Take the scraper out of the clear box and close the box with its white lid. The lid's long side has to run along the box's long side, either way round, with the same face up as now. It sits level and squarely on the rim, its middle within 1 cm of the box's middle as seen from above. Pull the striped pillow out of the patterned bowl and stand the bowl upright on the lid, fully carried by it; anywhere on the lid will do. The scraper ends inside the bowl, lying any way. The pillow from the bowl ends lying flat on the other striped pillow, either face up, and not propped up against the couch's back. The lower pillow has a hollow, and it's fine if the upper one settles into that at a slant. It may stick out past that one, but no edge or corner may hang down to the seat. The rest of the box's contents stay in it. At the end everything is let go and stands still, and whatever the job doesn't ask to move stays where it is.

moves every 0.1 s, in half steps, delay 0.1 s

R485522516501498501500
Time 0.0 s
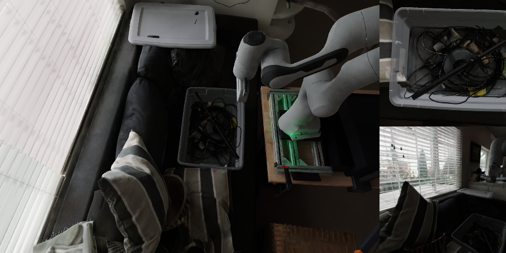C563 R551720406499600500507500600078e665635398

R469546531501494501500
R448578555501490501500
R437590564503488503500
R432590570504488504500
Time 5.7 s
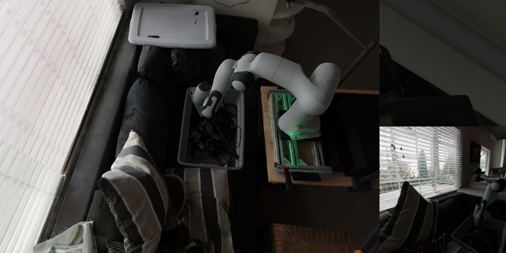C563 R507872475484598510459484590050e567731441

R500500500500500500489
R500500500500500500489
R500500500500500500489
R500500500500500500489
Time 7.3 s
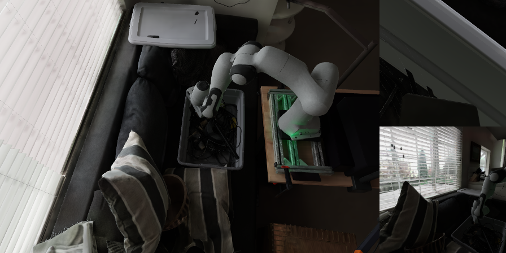C563 R503851462483598508451485586036e562708436

R539374511500508500500
R560384526500512500500
R587414553500520500500
R599436570500524500500
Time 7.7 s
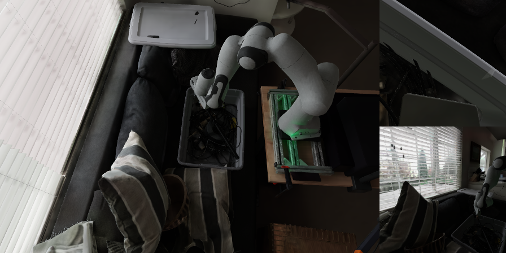C563 R512826466484598509457485589036e567684437

R607460582500526500500
R602466583500526500500
R598472588500526500500
R597478592500526500500
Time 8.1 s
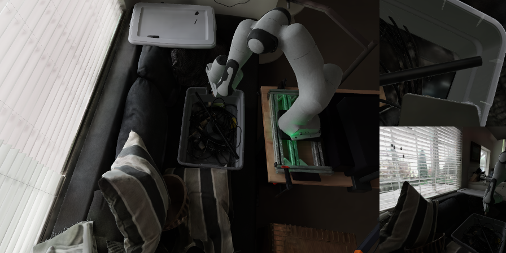C563 R533818483487598512475485596036e578674446

R592490598500524500500
R589498601499522501500
R584508604499520501500
R581514607499520501500
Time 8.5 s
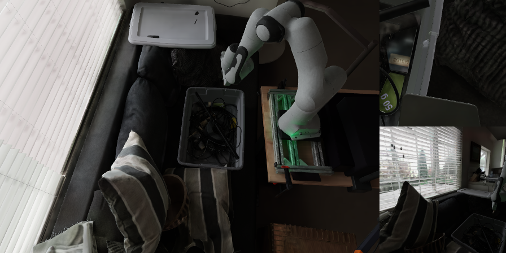C563 R553816504489598514493485599036e590672457

R578518607500520500500
R575516608501520501500
R572526605500518500500
R572538602500518500500
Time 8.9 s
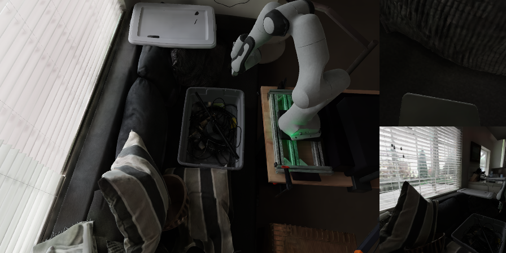C563 R571819526491598516509484598036e602678468

R552572576499514501500
R533596556501508501500
R510618525
R501616514
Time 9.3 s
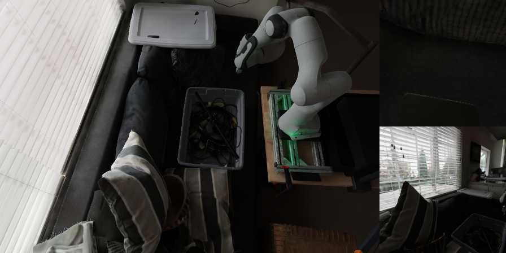C563 R582835539493598516518485597036e609694476

R495612506
R496612507
R498614509
R499612507
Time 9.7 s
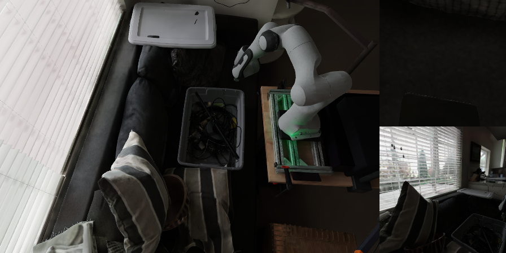C563 R582859540493598517518485597036e609717477

R498578509
R496548510
R495512509
R497502506
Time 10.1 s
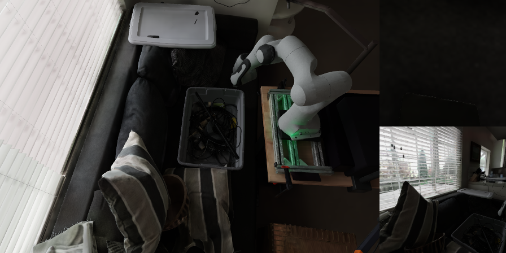C563 R582874540493598517518484597036e609734475

hold
hold
hold
R500498500499500501540
R500498500499500501540
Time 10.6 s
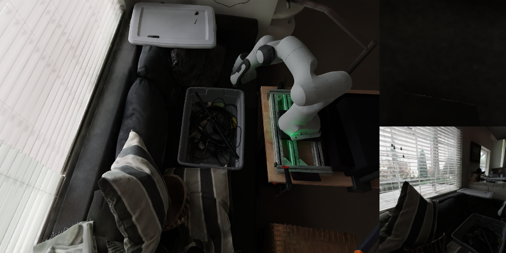C563 R582874541493598517518484597041e610735474

R500500500500500500533
R500500500500500500512
hold
hold
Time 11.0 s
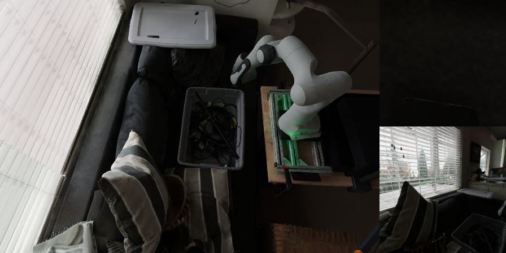C563 R581874541492598517517485597078e610734475

hold
R501480496
R504460493
R506426487
R508410483
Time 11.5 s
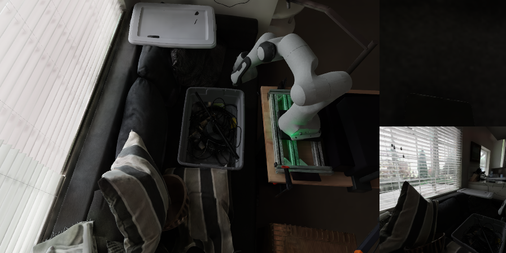C563 R582869540492598517518485597078e610728476

R510394477
R511390475
R511386475
R509386475
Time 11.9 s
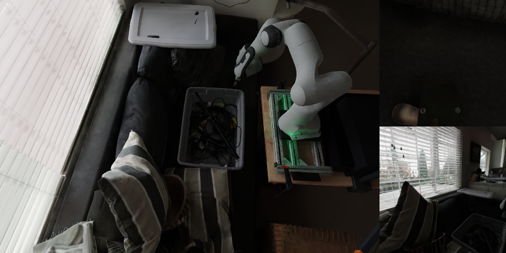C563 R584848537492598517518485597078e609705478

R509388475
R511388475
R509434484
R504480493
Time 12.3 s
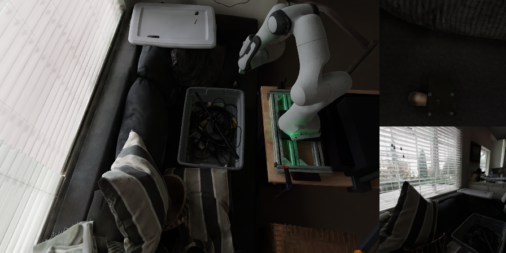C563 R585825533492598517518484597078e611685474

R500512500
R499508501
R497496503
hold
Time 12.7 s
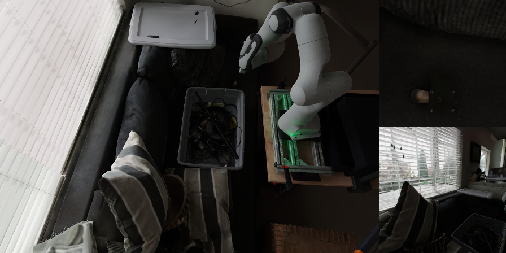C563 R585825532492598517518485597078e611683473

hold
hold
hold
R503502500499502499500e497500500
R506504500497506497500e497502500
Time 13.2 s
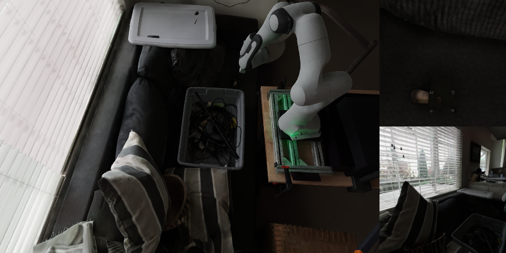C563 R585825532492598517518485597078e611682473

R513508501494510497500e497502500
R518510500491512498500e499504501
R522514496489516498500e499506501
R522516493486522498500e500506503
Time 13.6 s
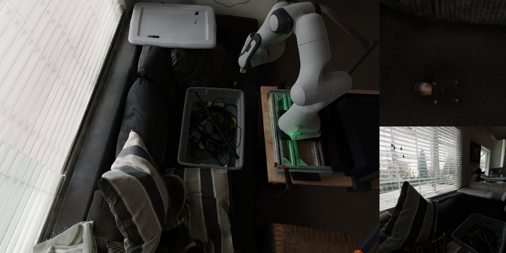C563 R589826532495599512526490596078e611683473

R523520489483526501500e502508504
R523522486479528503500e503510505
R519522479478530504500e502510504
R511520475473532506500e502508504
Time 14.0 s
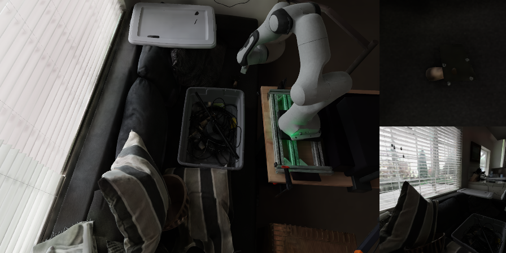C563 R594830528496600499545502589078e612684474

R505518470472534510500e504508504
R494516468471536514500e504510504
R485514465473538519500e504510504
R471510466472538523500e503512505
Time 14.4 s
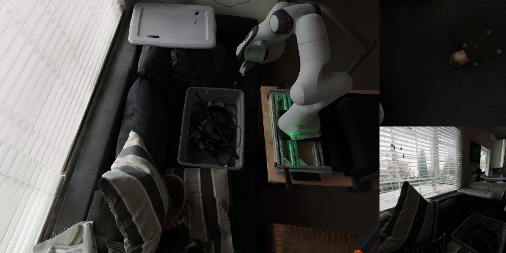C563 R594834522486597481566523572078e613685475

R459504468472538528500e502512504
R446498476474538533500e503512505
R437492484475538537500e504512504
R427486491477538538500e503514505
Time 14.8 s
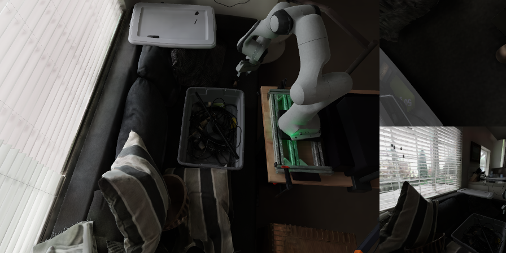C563 R585834515460586469575550543078e614687476

R422476503481538542500e504512504
R420468514485538543500e504510504
R419462524488538546500e504512504
R421456537491538546500e504512504
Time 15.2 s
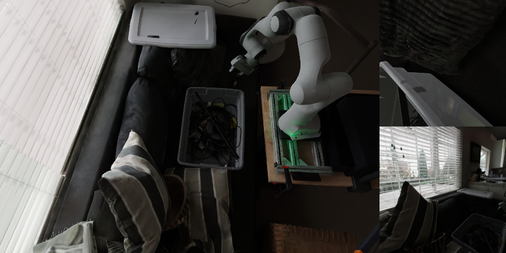C563 R569828516429565474564576514078e615689477

R428450548494538546500e503512503
R437446556498536544500e503510503
R445444561501534541500e503510503
R454444563502534540500e503510503
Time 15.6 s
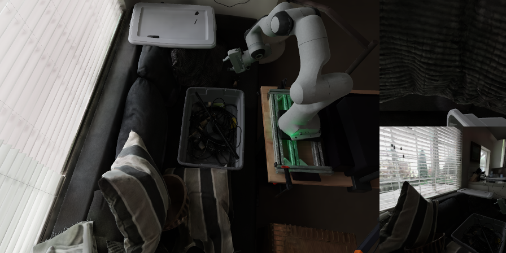C563 R555817526407537494537593496078e616691478

R462442563505532537500e503508503
R474446560508528534500e503508503
R483450558506526529500e503508503
R489454554506524527500e501508501
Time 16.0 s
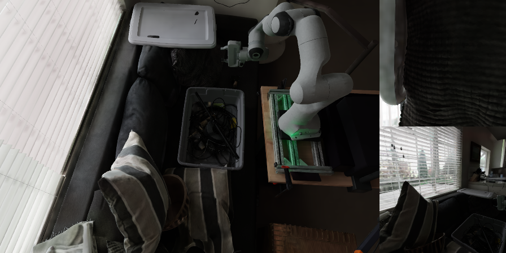C563 R548805539402512515511599494078e617693478

R493462544507520522500e500506503
R495470536507516517500e499506501
R499480526503512511500e500504500
R499490516503508505500e500502500
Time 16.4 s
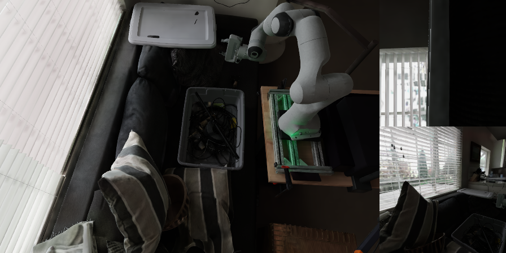C563 R547797547404497528496600497078e617694478

R499496504e500502500
hold
hold
hold
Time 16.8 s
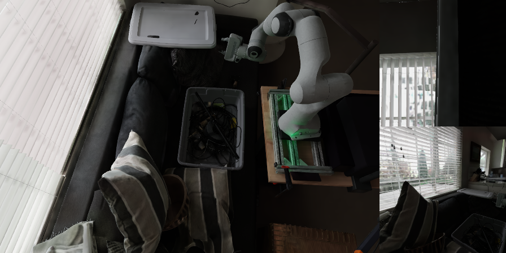C563 R547796548405495530494600498078e617694478

hold
R464498513
R426496525
R410498529
R421500526
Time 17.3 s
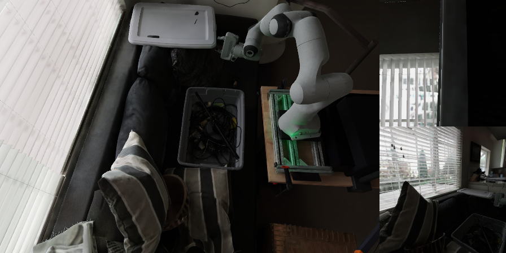C563 R538795551405494530494600498078e614696478

R456500519
R471500517
R485502508
R492502503
